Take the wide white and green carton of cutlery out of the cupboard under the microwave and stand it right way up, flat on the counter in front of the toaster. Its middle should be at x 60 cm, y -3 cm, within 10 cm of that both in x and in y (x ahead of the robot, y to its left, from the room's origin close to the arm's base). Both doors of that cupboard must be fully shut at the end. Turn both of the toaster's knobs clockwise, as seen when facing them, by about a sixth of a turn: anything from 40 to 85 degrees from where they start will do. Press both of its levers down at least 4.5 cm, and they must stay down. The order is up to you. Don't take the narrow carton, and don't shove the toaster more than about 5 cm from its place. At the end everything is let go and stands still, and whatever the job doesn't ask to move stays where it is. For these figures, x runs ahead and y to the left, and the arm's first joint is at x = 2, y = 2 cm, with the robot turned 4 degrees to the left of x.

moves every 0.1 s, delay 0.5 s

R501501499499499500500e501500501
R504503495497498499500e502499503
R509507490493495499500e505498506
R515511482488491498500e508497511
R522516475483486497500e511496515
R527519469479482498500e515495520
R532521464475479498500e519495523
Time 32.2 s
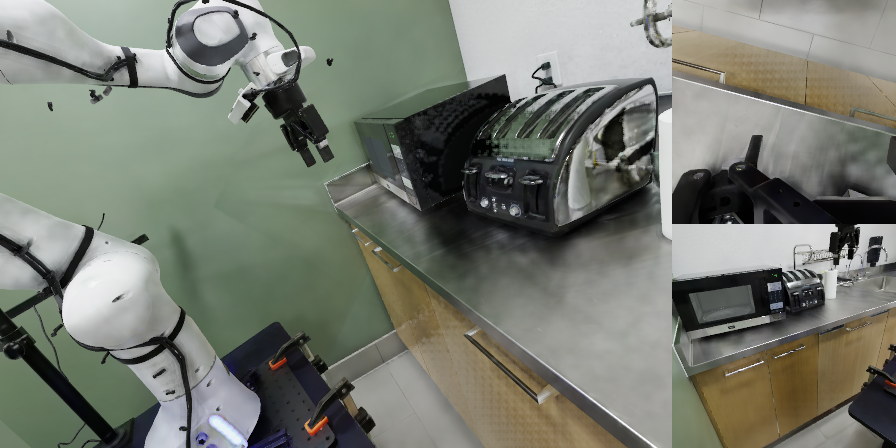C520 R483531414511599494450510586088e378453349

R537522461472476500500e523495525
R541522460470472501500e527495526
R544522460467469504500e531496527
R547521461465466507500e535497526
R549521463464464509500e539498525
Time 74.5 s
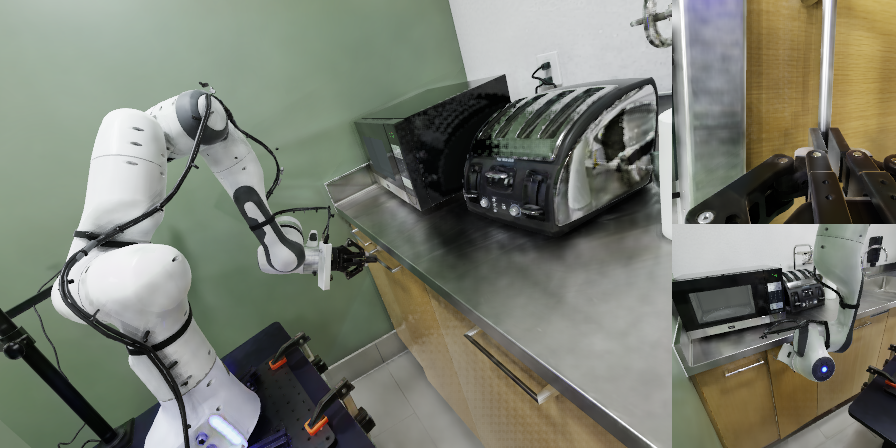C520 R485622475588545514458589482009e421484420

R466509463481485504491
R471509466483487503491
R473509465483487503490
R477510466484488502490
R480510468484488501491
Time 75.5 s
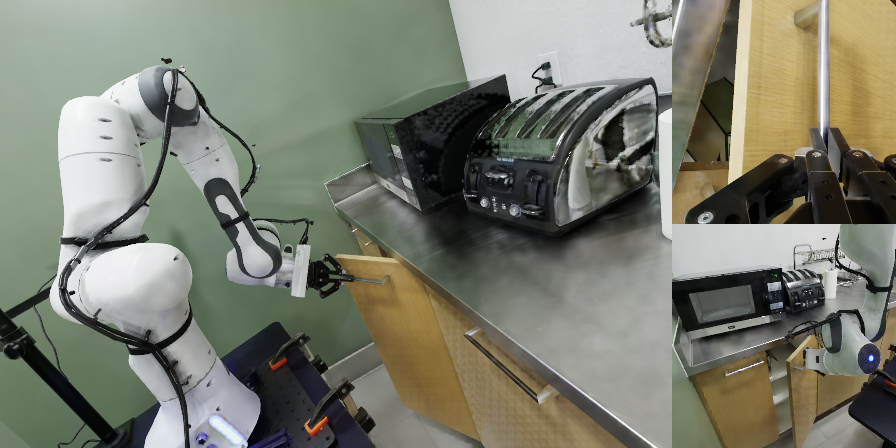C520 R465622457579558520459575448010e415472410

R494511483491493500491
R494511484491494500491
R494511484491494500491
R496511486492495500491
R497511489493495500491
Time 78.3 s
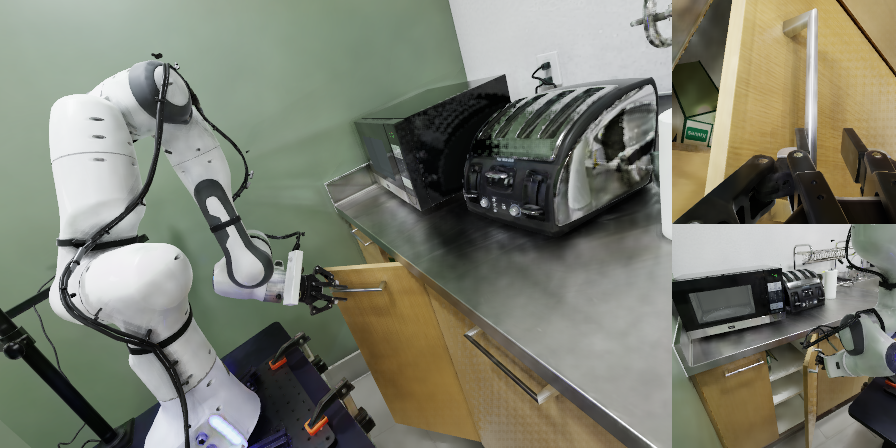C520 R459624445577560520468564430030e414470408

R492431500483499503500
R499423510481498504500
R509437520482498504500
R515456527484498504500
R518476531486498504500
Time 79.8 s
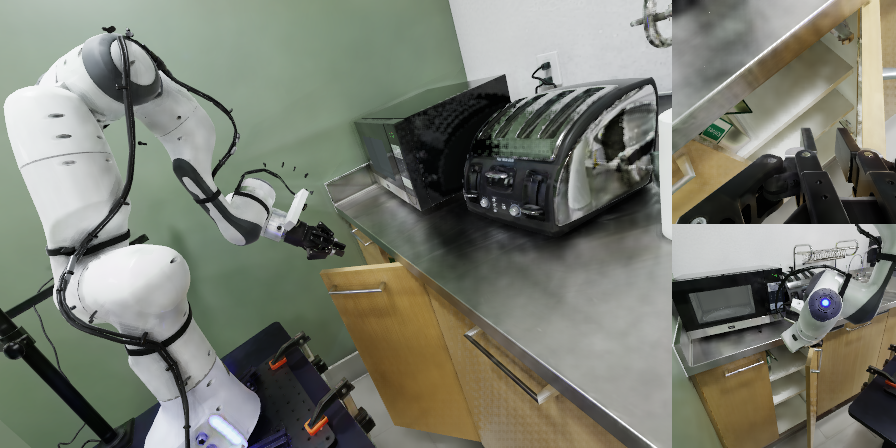C520 R468601463571570496469526409020e412461396

R499530493492501501500
R495523488494502500500
R491511482496502500500
R488501479
R500500500500500500500
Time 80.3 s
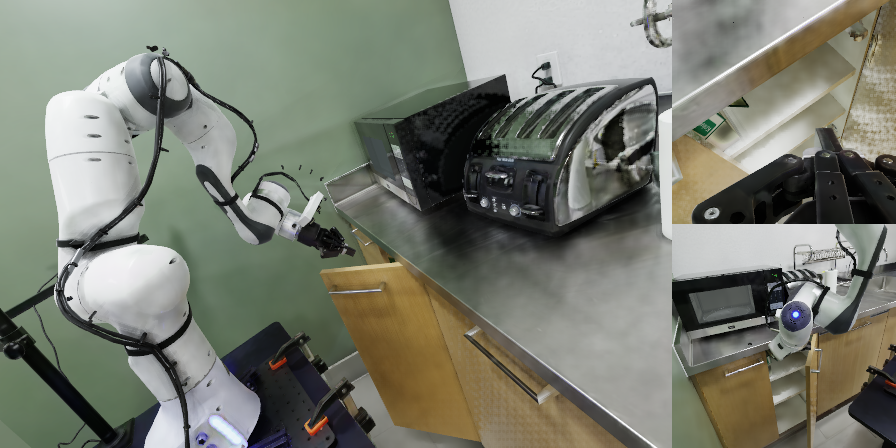C520 R473610468569571487470512405000e417469405

R500500500
R501499503
R500498503
R499497504
R498497504
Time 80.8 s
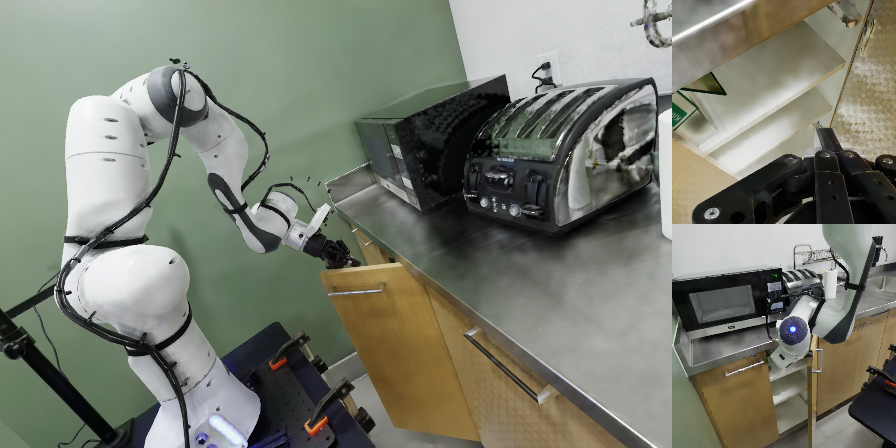C520 R473619465568572483469506405000e420474411

R498497504
R493493499501500499500
R489489494500501499500
R484488486
R481487478
R478487470
R477487465501502498500
R475488458501502497500
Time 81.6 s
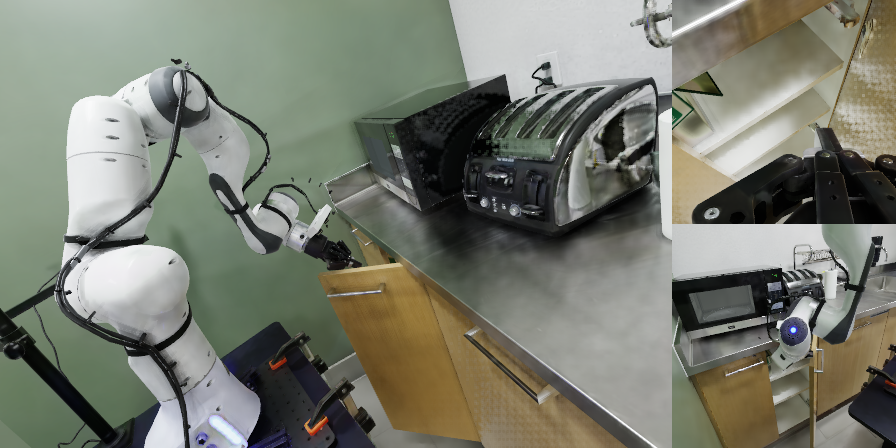C520 R473619465568572482469506405000e420474411

R473489453502502497500
R474489450500500497500
R474489447499498498500
R478489449494492498500
R482489452490487499500
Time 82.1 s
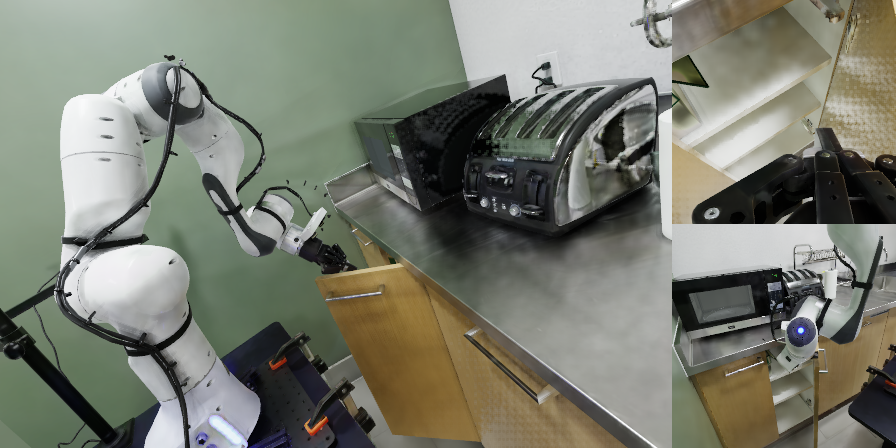C520 R469619460567572482470504405000e419472409

R486489454487483499500
R488489456484480499500
R491489457486483499500
R494488459489486498500
R497487464493490498500
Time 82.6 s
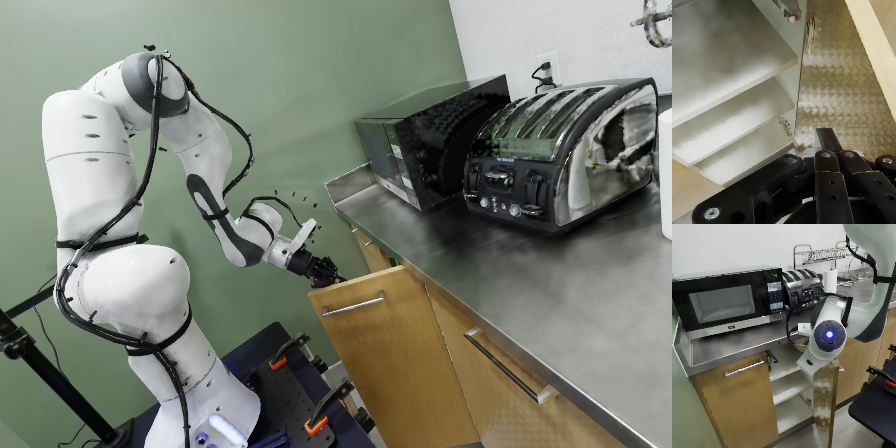C520 R462619445569570482475500403000e415467404

R500487468496494498500
R502486472498497498500
R502487476
R502488479
R502489481
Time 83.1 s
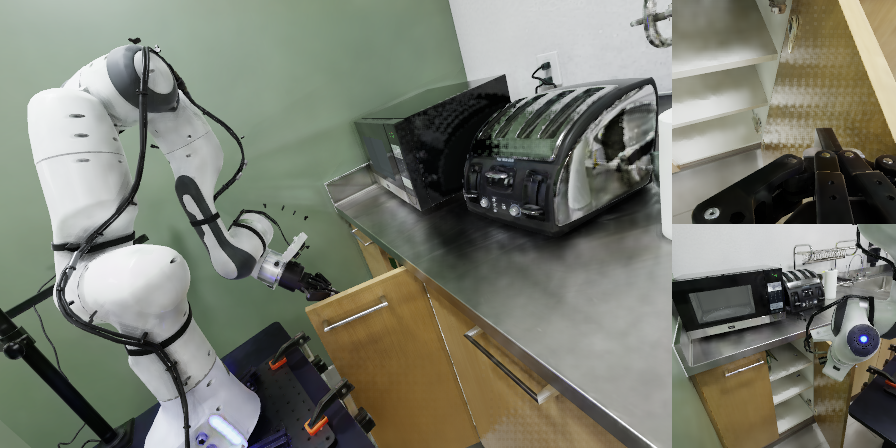C520 R458620432571569485495483401000e414464400

R502490482
R502491483
R502491483502502499500
R501491485503502499500
R501491488503502499500
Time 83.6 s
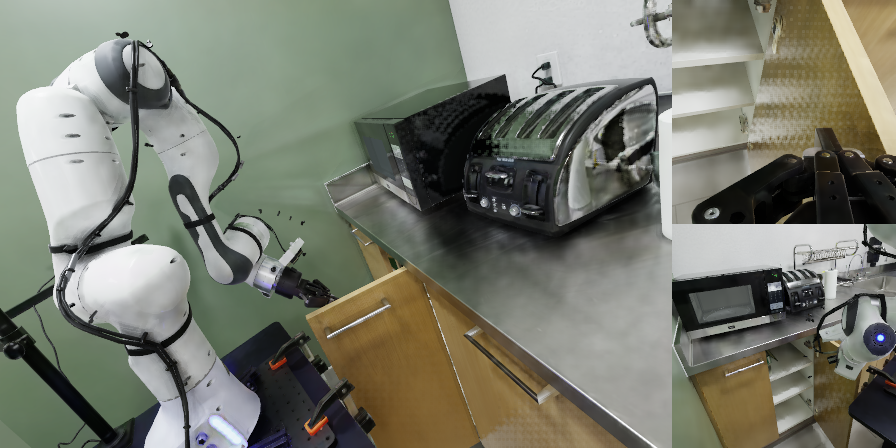C520 R458619425572568486500479402000e413462398

R500492491503502499500
R500492493503502499500
R500492494503502499500
R500492494503502499500
R500493494503501499500
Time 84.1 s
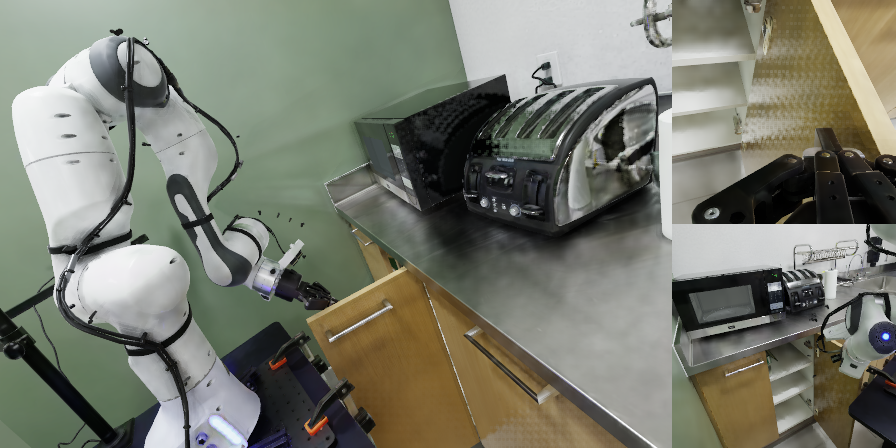C520 R459618421573567485501478402000e413461396

R499495496
R499497497
hold
hold
R499501502
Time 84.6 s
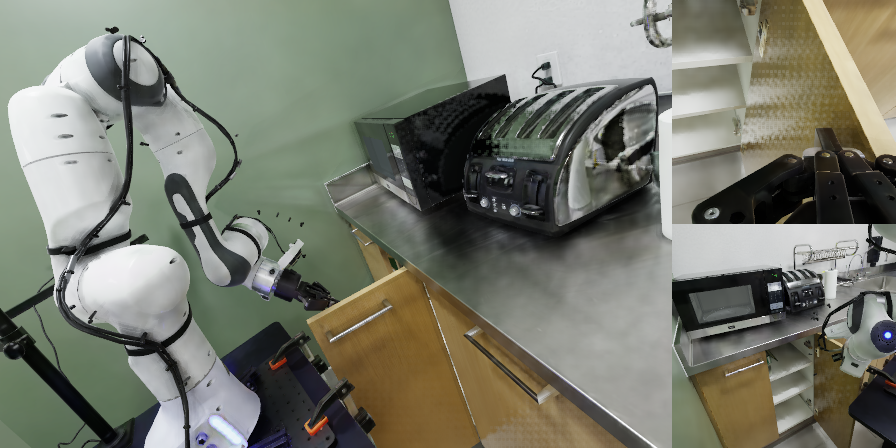C520 R459617420573567485499479402000e412461395

R499502502
R499502502
R500502502
R500502501
R501502501
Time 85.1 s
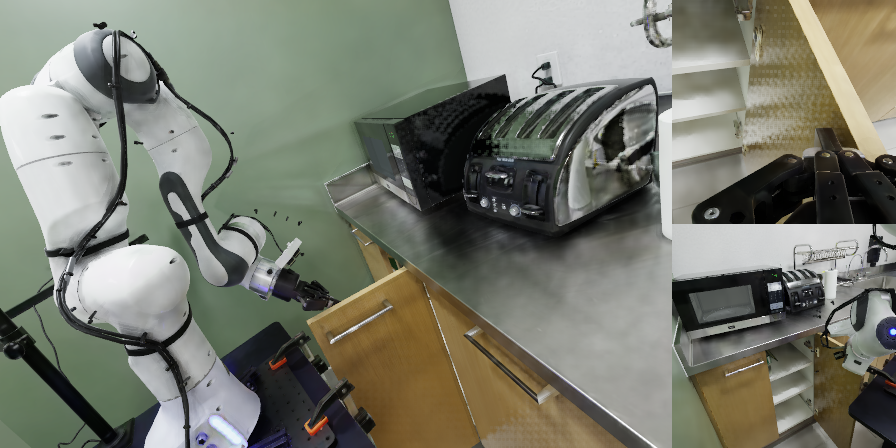C520 R459616418573567486499481402000e412459393

R501502501
R501502501
R500502501
R500502501
R500502501
R501501501
R501501501
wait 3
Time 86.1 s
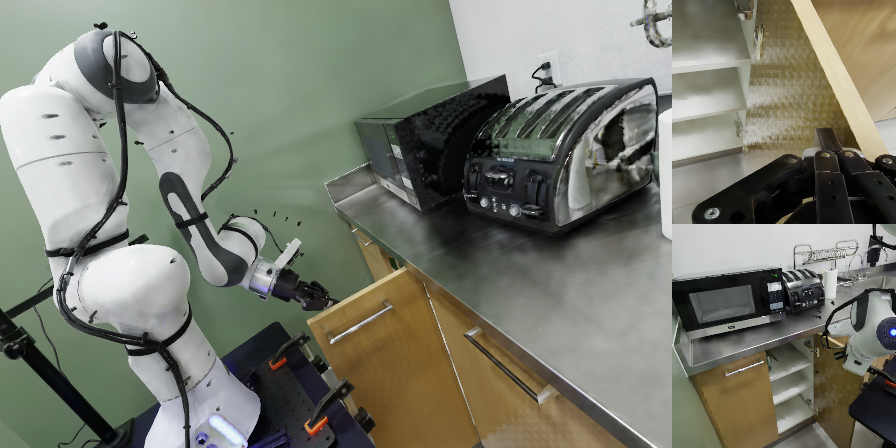C520 R459616419573567487499481402000e411459393

hold
hold
R504500514499499498500
R508501529498498496500
R512503541497497495500
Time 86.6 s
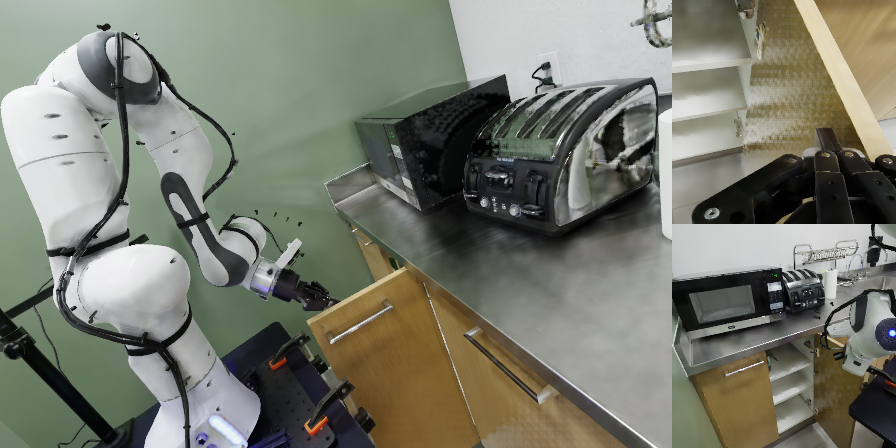C520 R459616419573567487499481402000e412460394

R513505547495496494500
R513507547493496494500
R512508547493496494500
R511508547493496494500
R511508547492496494500
R511507546492496494500
R513509545492496494500
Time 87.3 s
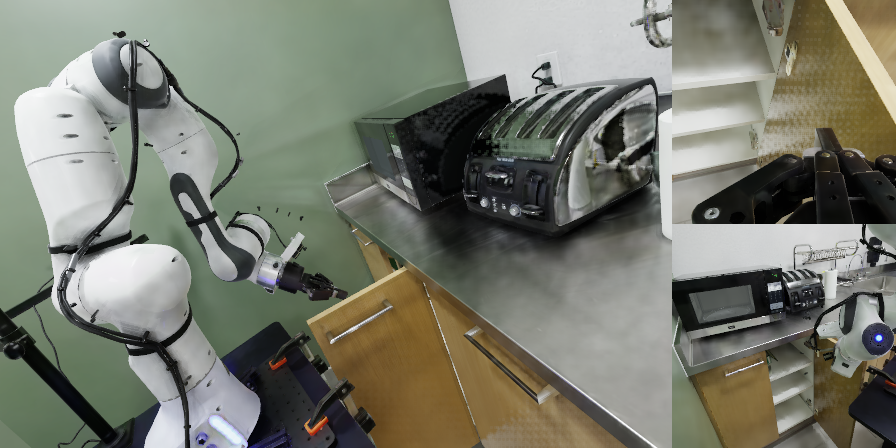C520 R462616431577564490502482402000e412463399

R515510544492496493500
R515511540492496493500
R518515539491494491500
R521518539490492489500
R521517535490492488500
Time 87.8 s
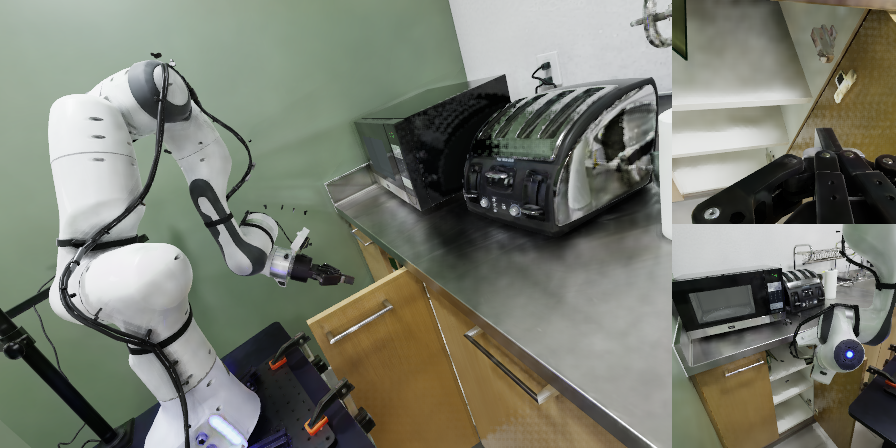C520 R468618449582557492506478403000e414470409

R523520534490491487514
R525522535489490486508
R524520532490490487505
R526521533490490486507
R527521534489490486511
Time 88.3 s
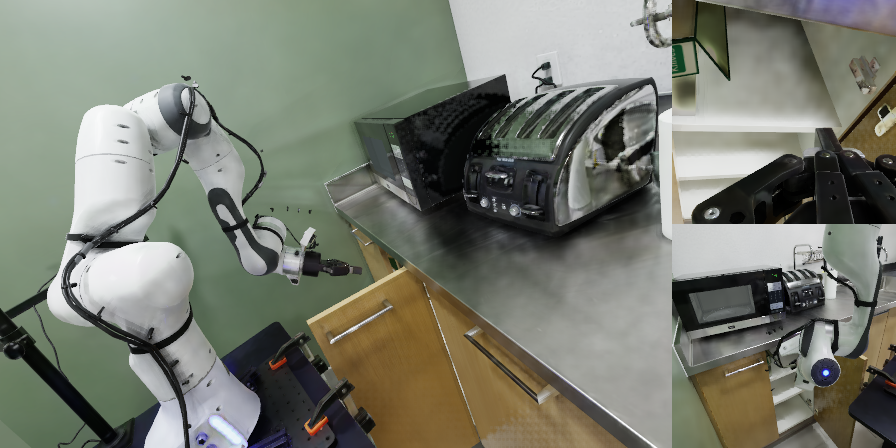C520 R474622463588548495511471405000e415481419

R524519532490491486508
R523519528490491486510
R520517522490491486510
R518515517491492487508
R514512512492494490500
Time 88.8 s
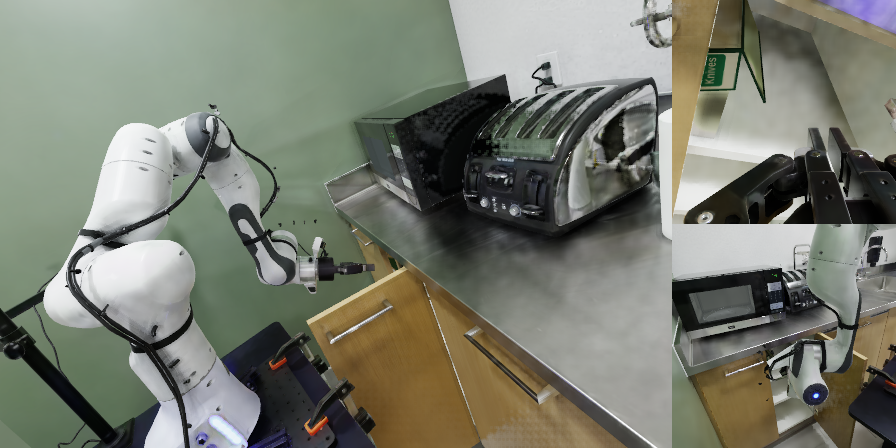C520 R483629474594533503517461410014e415495428

R512509510493495491507
R510506508493496492507
R509504506494496492505
R508504505494496493500
R507504504494496493500
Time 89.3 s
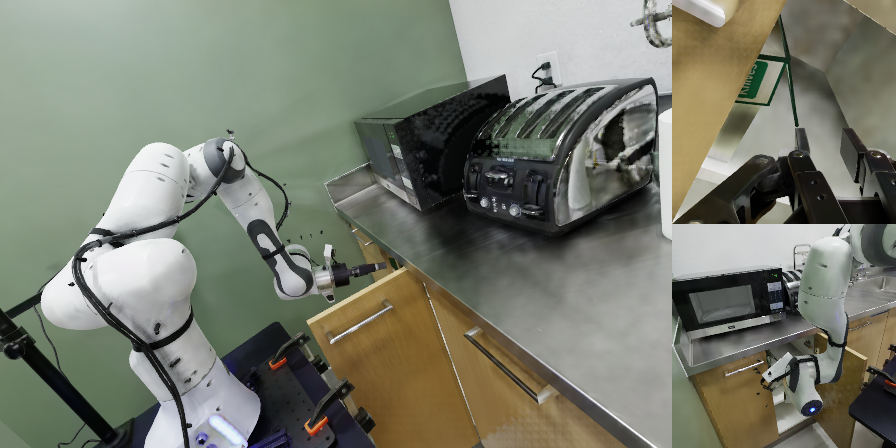C520 R491636483597519512520451415029e414510435

R507504503494497493500
R507504503494497493500
R504502502495498494500
R502501501496499496500
R501499501496500497500
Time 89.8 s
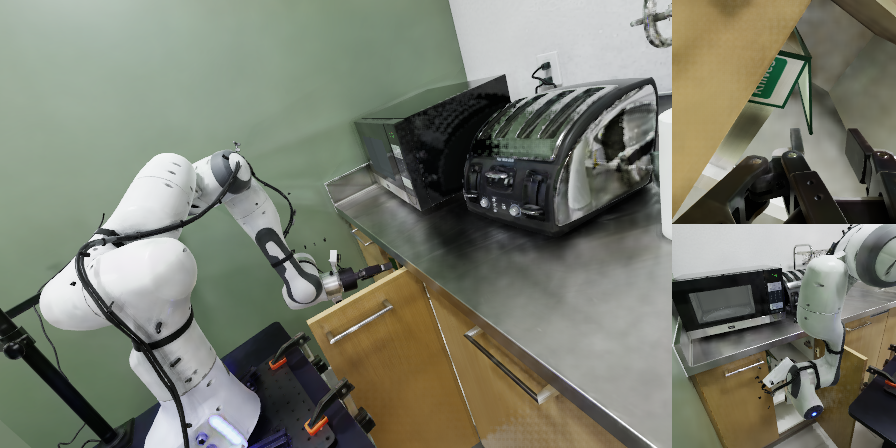C520 R494639485598512518522446419036e413517436

R500497501497501498500
R500497500497501498500
R500497499497501498500
R500498498497501499500
R499499498
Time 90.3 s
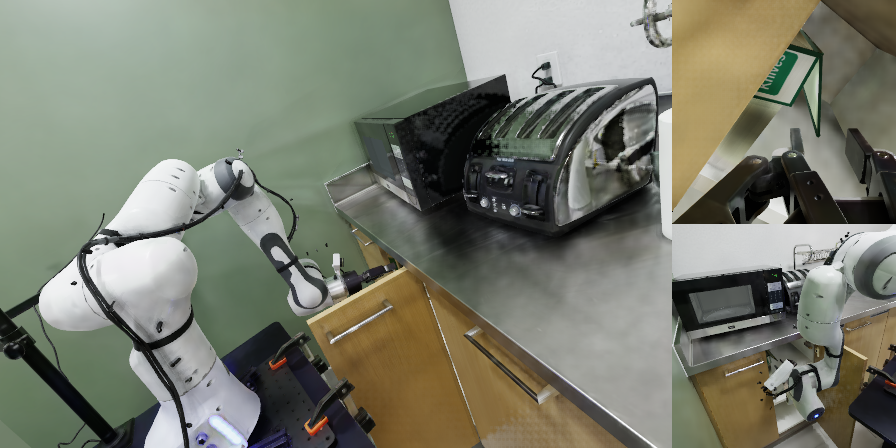C520 R496641486597508521522442421036e412522437

R499500498
R499500498
R499500498
R499500498
R499500498
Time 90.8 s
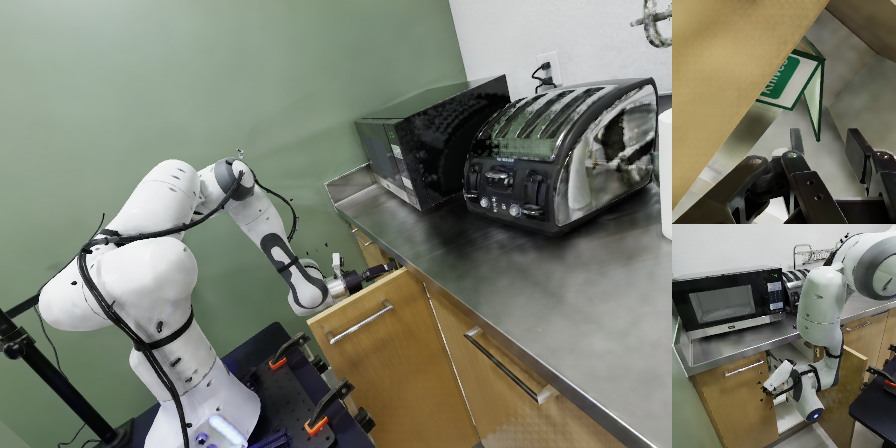C520 R497640486597507522521440423036e412522437

R500500498
R501500498
hold
hold
hold
R509499501494500498500
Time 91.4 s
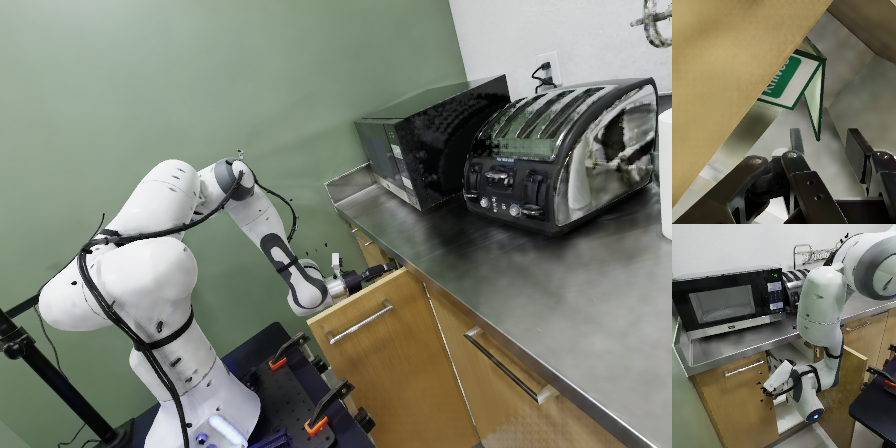C520 R496640486597507521521440423036e412522437

R517500503488499496500
R524500505483499495500
R529501507481498495500
R529503508485497496493
R527504508489497498493
R524504508493496500492
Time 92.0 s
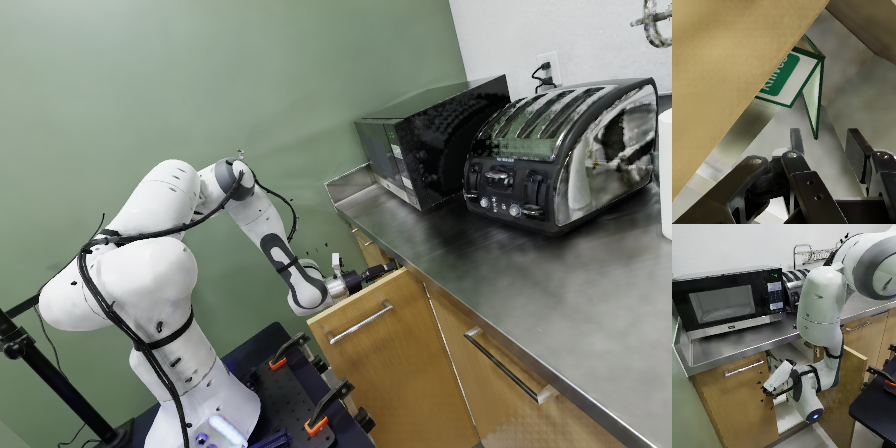C520 R496640486598507521520439424036e412522437

R523503508496496501500
R522502508498496501500
R521501508499496501500
R517502508499496501500
R511504508499496501474
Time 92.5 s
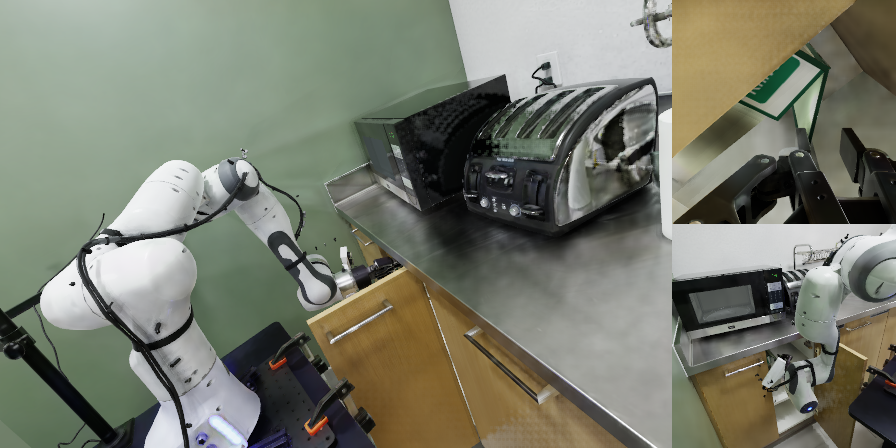C520 R506638486598504518515424437028e416523437

R506506508499496501474
R503506508499496501477
R502506507499496501486
R503503507499497500493
R504500507500497500495
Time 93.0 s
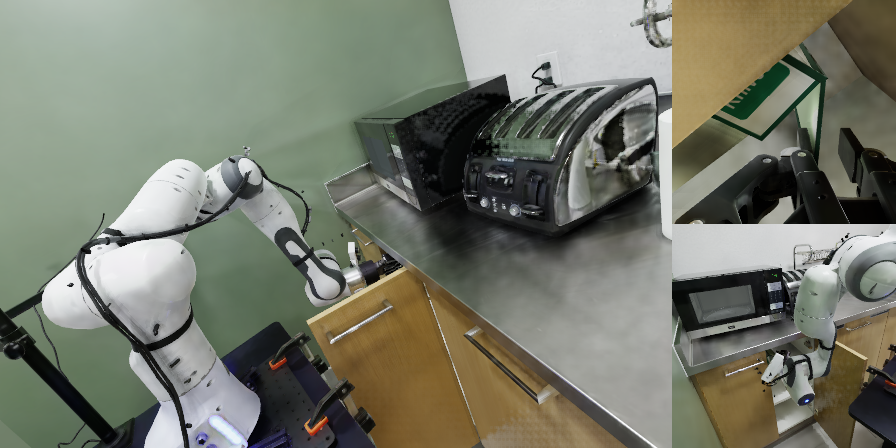C520 R513636486598504518514423438024e418524436

R503500507500497500495
R503500507500497500495
R501500505
R499500504
R498500502
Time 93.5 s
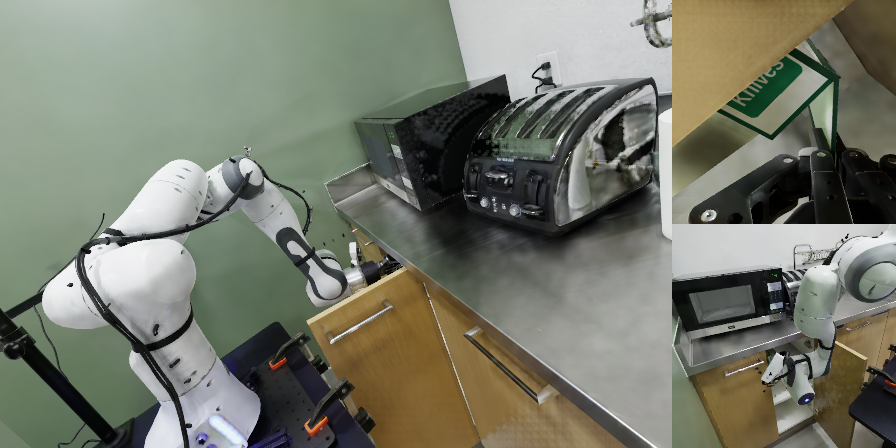C520 R513638486598505519516422439005e419524436

R497500502
R497500498507500501495
R498499495513501502495
R498499492519502503495
R499497489521502503495
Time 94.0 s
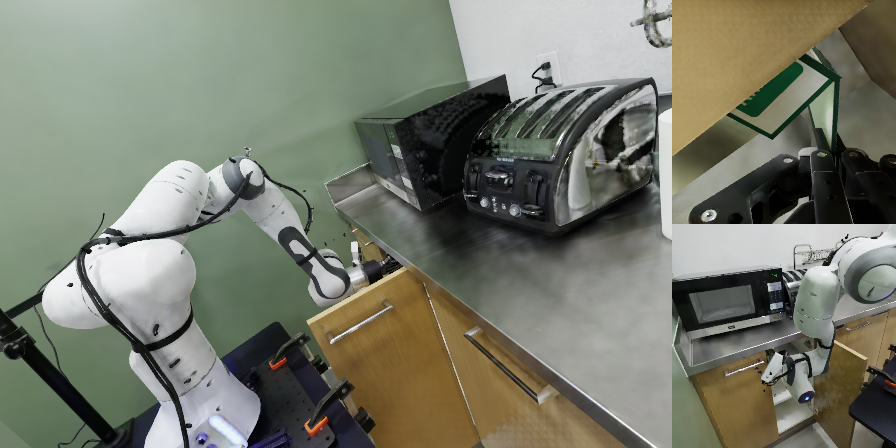C520 R515638487598505521517422440005e419525436

R500495487523503503495
R501493484523503503495
R501492485517504502495
R502491485511503500495
R502490487506503499495
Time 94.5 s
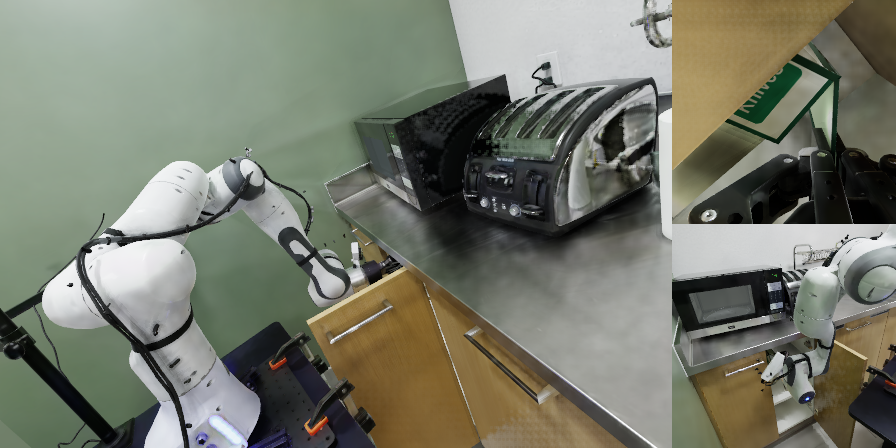C520 R514639488597506522519429432005e419525436

R502489489505503499495
R502488490504503498495
R502488491504503498495
R502487491503503498495
R501488494503502499495
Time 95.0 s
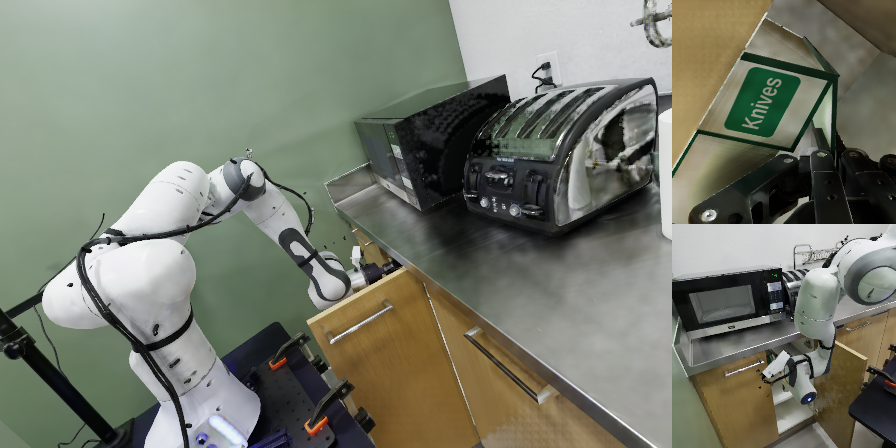C520 R514640486597506522522444420005e419525436

R500490497
R499492500
R498495501
R499498500
hold
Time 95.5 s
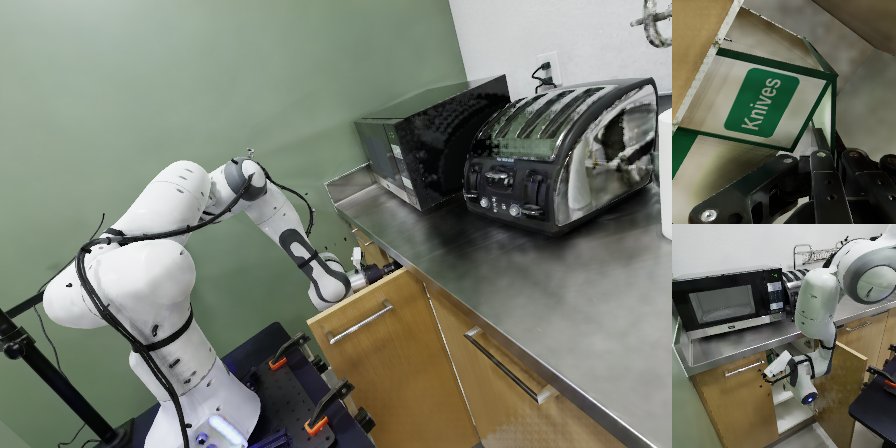C520 R515639484598505520520446418005e420525436

hold
R500502500
hold
R501501502
R501501502
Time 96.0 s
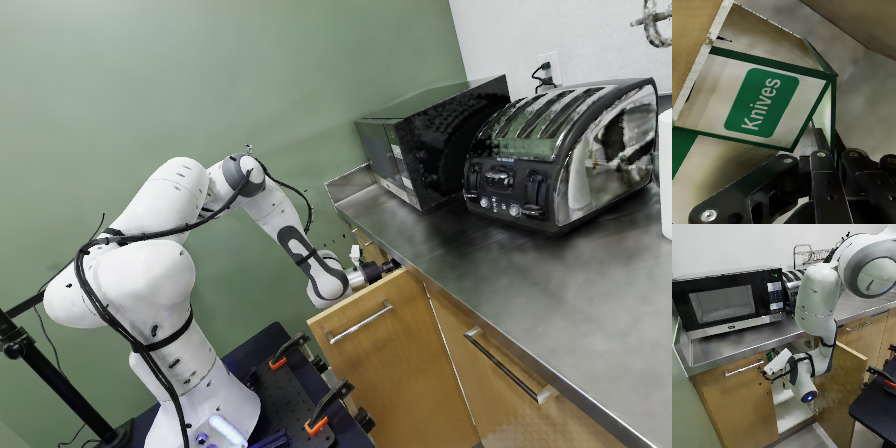C520 R514637484598505519519448417005e421523435

R503496489500502499495
R506491476500505500495
R507490461500508500495
R506489450499510502495
R504489457499509502495
R502489456500509502495
R501489454500510502495
R500490461500509502495
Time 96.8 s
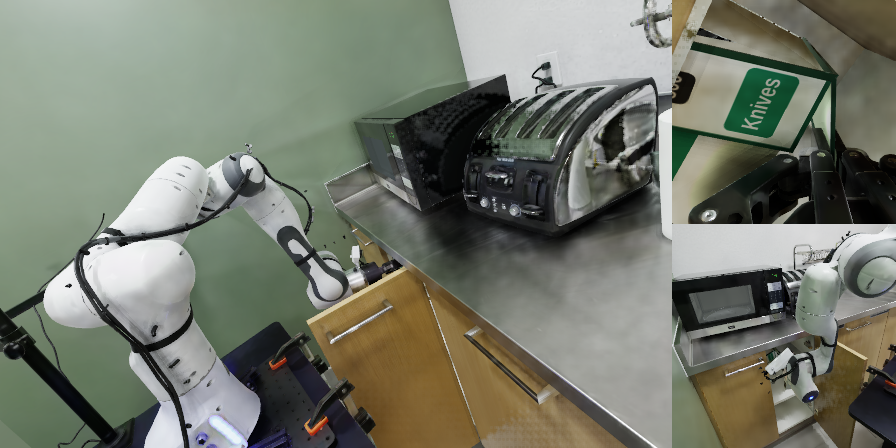C520 R515636481598504518518447417005e421522435

R496490459500509502495
R492489458500510502495
R480488463500510504495
R469487468500510505495
R457487477500509506495
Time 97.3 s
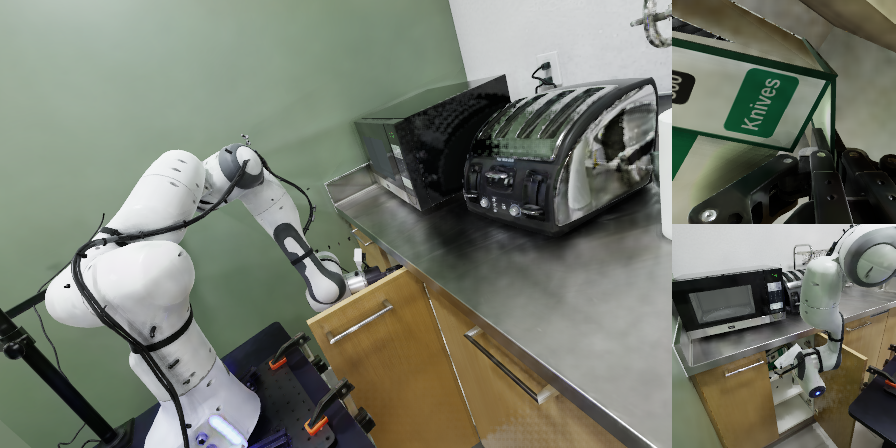C520 R517635466599506509511447416005e422517434

R450486483500508506495
R447485488500508505495
R446485491499508504495
R459487494499507502495
R460488496498508502495
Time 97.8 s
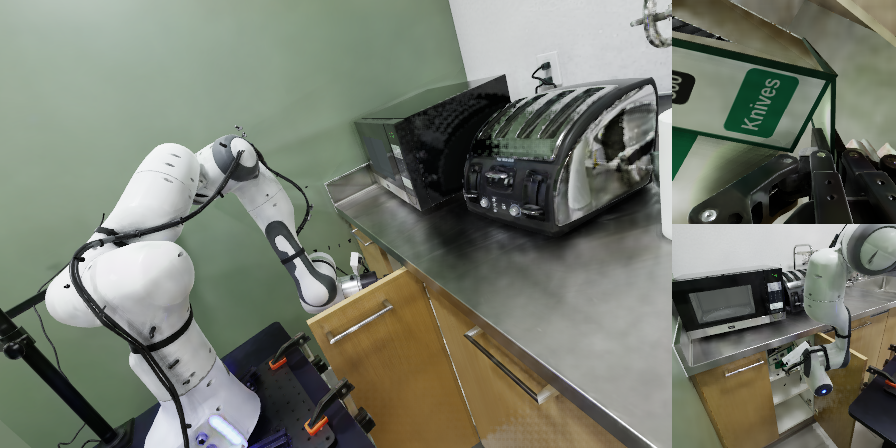C520 R512634454599510499505447415005e422511433

R459490498497509502495
R465491498497508502495
R460491500497508503495
R457491501497508503495
R462492500497508503495
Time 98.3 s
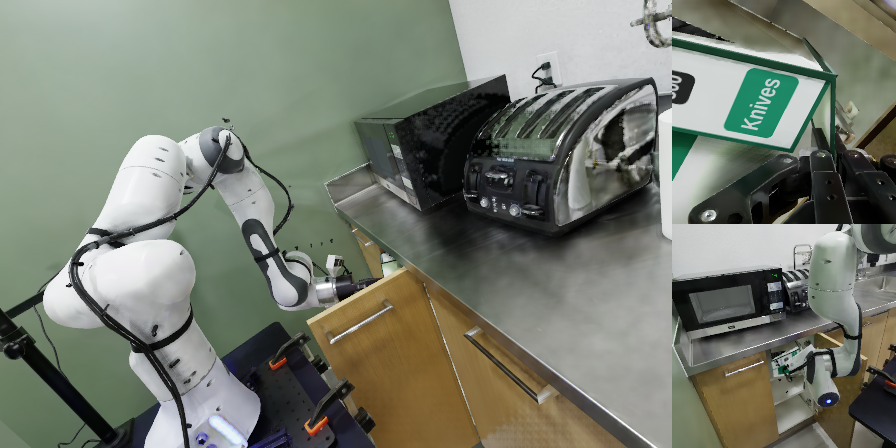C520 R494631451598516492501450414005e416504432

R459491502497508503495
R457491503497508503495
R461492503497507503495
R459491506497508501495
R456490508497509500495
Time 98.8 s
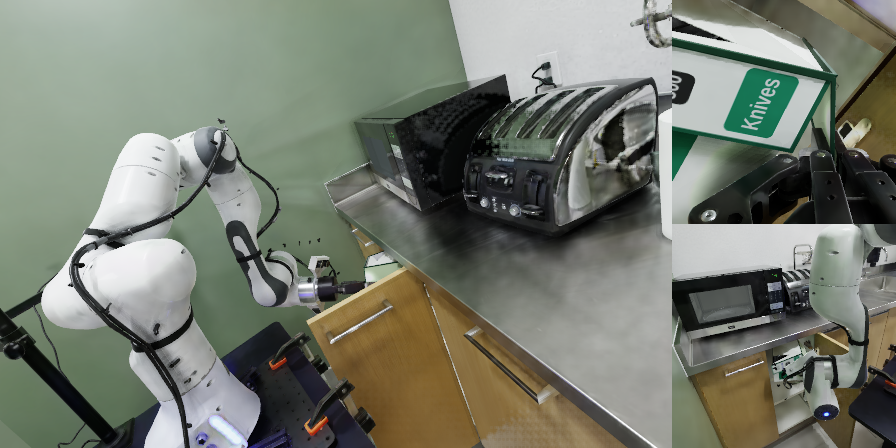C520 R480630451597519483495450413005e412501432

R454489509496510500495
R451490511496510500495
R449490512496509500495
R449491512496510499495
R460495510496508499495
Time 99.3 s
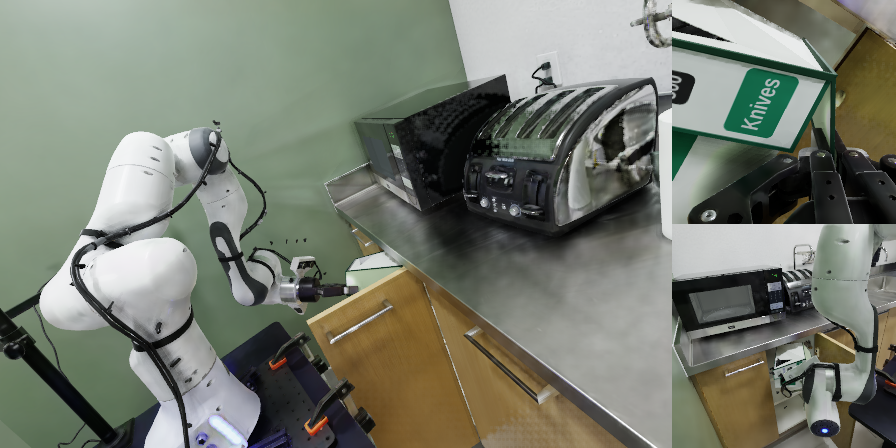C520 R466628450595521475489450414005e407499432

R460497509496508499495
R459498509496509499495
R454498509496510499495
R461499509496509500495
R458491508496510500495
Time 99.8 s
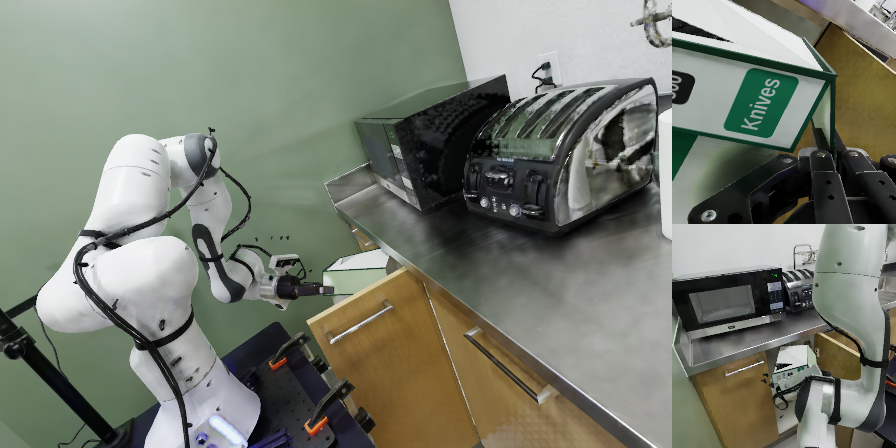C520 R449622453592519465479450416005e401499432

R455482507495512500495
R462465502495513499495
R470452499495512500495
R483439495495511500495
R493428490496511501495
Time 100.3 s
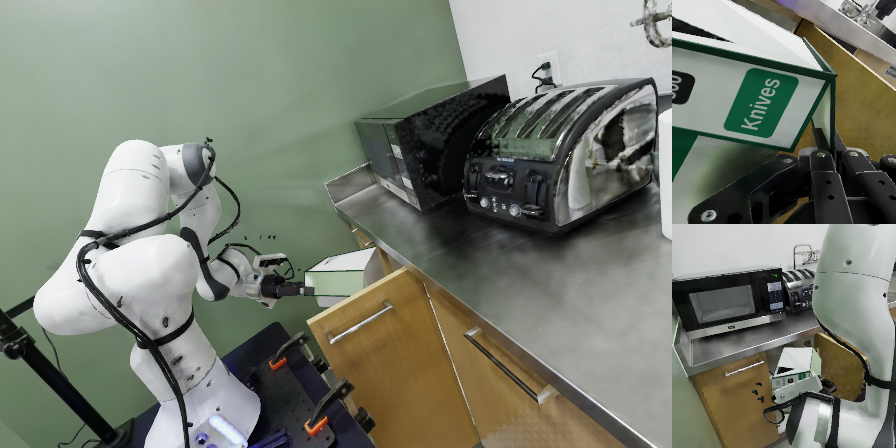C520 R435619455589517458470451418005e396501433

R499421487497511501495
R502419483497511502495
R506421480497511503495
R508425478497510503495
R516437476497510503495
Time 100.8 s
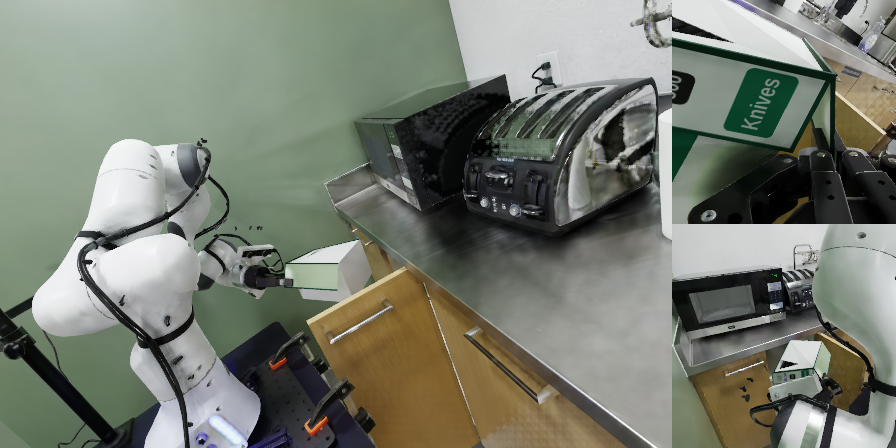C520 R425604454583511446458450424005e393498431

R523447474497510503495
R532465474497510504495
R538478474497510504495
R536488477497509505495
R538496480498509505495
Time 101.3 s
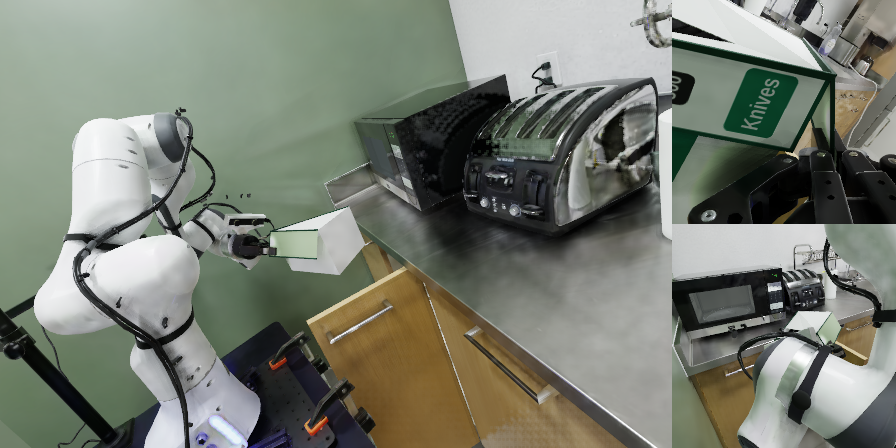C520 R427575450576507435446451432005e396482422

R539501483499507505495
R542504485500506505495
R534504491500504505495
R536504491500504505495
R538504491500503505495
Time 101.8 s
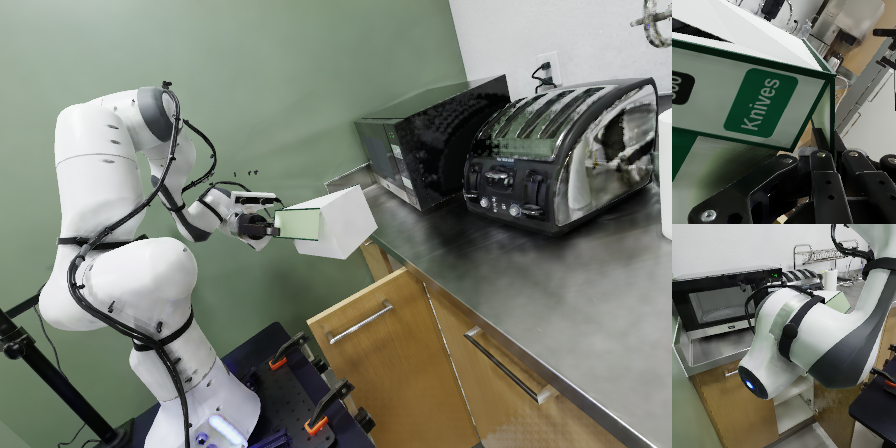C520 R440562440567505426437450440005e401473414

R543504490500504505495
R536503493500503505495
R538503492500503504495
R540504492500503504495
R544504491500504504495
